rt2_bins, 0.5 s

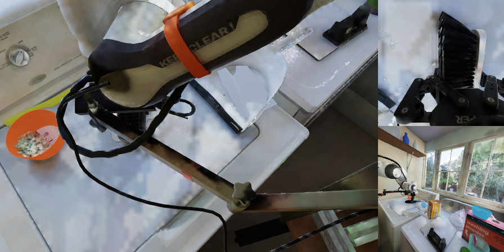R 615 -392 19, 2 2 -100, 98 -22 2, 72. Camera 566 -62 533, -13 -44 -89, -96 28 0

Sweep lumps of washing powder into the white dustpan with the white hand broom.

0 127 128 128 128 129 128 0
